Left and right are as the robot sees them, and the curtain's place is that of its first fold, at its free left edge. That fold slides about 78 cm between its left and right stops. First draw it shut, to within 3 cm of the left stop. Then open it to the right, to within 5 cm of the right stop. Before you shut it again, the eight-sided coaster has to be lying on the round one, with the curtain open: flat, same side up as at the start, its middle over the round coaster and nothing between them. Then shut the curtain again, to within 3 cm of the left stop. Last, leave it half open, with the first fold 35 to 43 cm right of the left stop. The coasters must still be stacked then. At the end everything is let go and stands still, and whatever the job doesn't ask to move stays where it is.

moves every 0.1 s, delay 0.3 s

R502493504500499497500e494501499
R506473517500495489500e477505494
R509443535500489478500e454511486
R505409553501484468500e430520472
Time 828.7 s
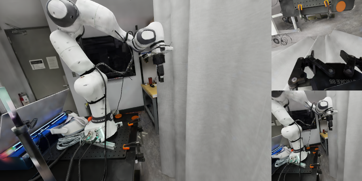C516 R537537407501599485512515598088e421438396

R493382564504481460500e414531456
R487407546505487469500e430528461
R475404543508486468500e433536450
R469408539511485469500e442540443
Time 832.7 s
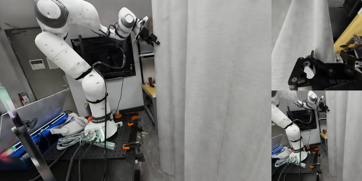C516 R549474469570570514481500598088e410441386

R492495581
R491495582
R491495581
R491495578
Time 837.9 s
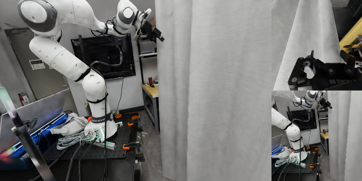C516 R552473442570571512483500599088e403445378

R507502424
R507502425
R508502425
R508501425
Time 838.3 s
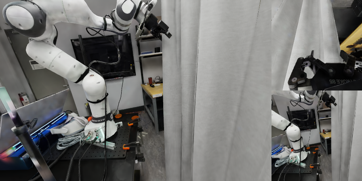C516 R555473418570571512483500599088e400448372

R508501425
R509499424
R510496424
R511495423
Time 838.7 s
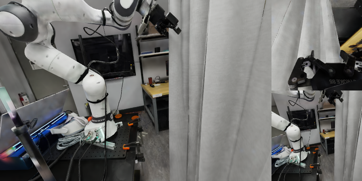C516 R559474393569571512483499599088e398450366

R512494423
R512494424
R512493425
R511493429
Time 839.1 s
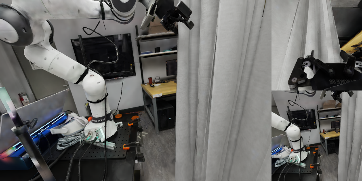C516 R561475372570570513483499599088e399452362

R510493433
R509492444
R508492452
R507492466
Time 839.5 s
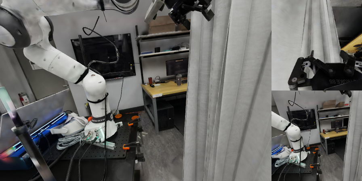C516 R564475348571570513483499599088e402453357

R505492475
R504492485
R503492490
R503492493
